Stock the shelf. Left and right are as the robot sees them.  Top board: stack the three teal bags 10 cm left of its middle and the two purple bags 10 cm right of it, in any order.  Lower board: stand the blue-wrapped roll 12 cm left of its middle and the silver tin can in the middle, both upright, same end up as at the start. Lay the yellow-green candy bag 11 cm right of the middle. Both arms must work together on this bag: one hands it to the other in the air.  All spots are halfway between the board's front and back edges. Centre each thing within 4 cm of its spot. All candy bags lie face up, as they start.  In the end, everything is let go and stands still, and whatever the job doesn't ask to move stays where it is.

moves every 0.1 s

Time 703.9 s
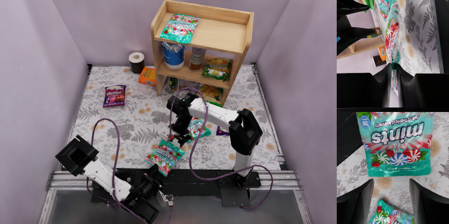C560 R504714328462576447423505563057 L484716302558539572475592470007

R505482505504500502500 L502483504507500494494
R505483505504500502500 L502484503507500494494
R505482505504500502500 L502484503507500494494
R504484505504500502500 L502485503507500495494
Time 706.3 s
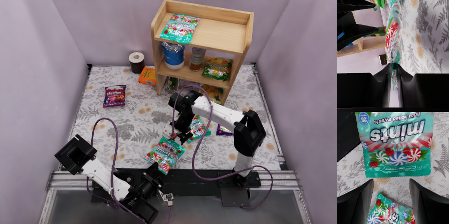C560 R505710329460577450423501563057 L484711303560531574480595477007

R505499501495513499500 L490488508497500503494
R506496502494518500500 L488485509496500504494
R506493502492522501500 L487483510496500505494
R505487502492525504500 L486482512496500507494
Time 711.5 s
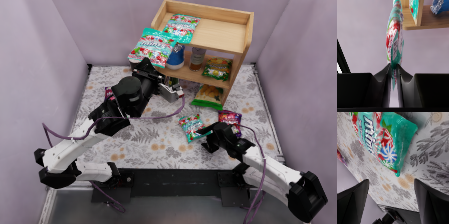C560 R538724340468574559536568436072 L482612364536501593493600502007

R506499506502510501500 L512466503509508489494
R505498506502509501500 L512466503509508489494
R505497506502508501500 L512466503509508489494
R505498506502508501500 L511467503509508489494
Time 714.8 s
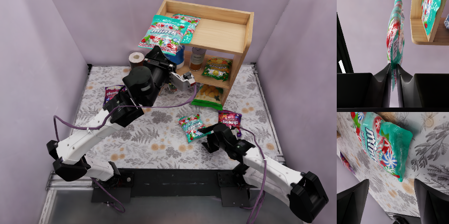C560 R540724342473573563527569433072 L493607372537493593498600508007

L510484529504498496494
L502475530505499493494
L504471530505501493494
L510473527505503493494
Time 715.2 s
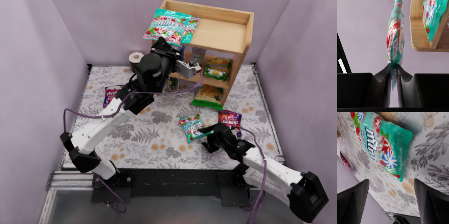C560 R540724342473573563528569433072 L495606384532493594498600508007

L515486530502504495494
L518498531498505497494
L517500529497505498494
L516503531496504499494
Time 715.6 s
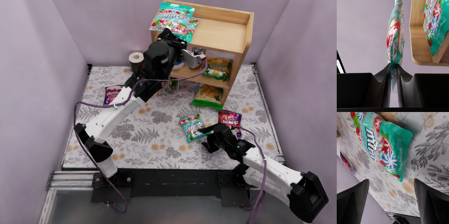C560 R540724342473573563528569433072 L500607396533495594498600506007

L515505531495504499494
L514504529496504499494
L515507531495504499494
L515509532495503499494
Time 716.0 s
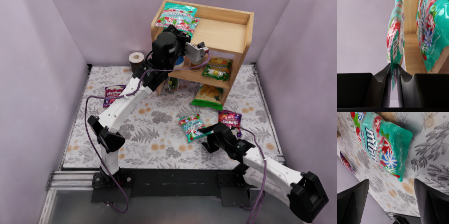C560 R540724342473573563528569433072 L505611407533500594497600501007

L513505525496503499494
L510509519496503499494
L508512514497503499494
L505509508499503498494
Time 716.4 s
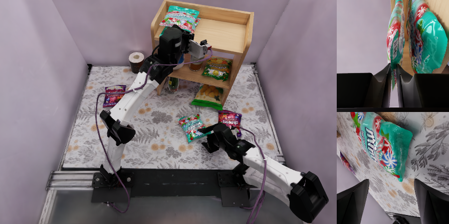C560 R540724342473573563528569433072 L508618415533506594494600496007

L504506506501503497494
L503504503502502496494
L501499500502502496494
L499495495501502497539
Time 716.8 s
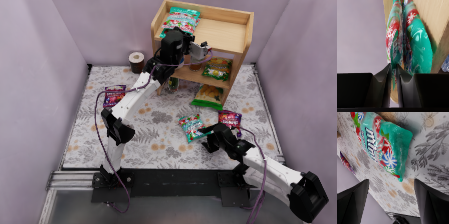C560 R540724342473573563528569433073 L510621418533505594495600496009

L499494495501503497539
L499494495500503497532
L498496495499502498500
L499498495
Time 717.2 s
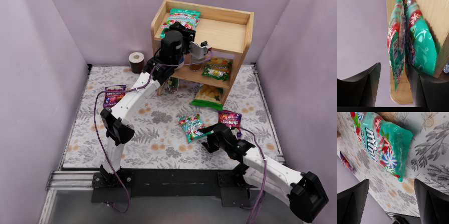C560 R540724342473573563528569433073 L510621418534503594497600498044

L499498495
L499498495
L498503495
L498508495498501500500
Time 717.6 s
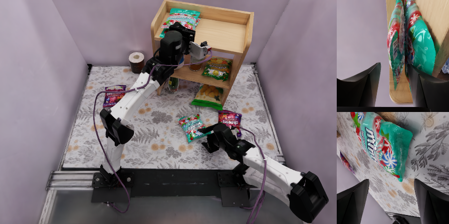C560 R540724342473573563528569433073 L510621417535504593498600497044

L497509494
L498510495
L497509490
L496508485
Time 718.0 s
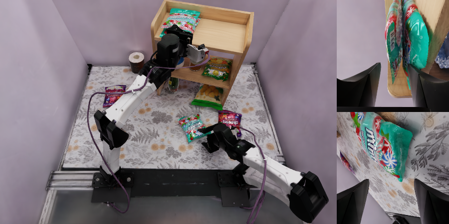C560 R540724342473573563528569433073 L507622414536504593498600496044

L496512483
L495514484
L499513488
L501511489
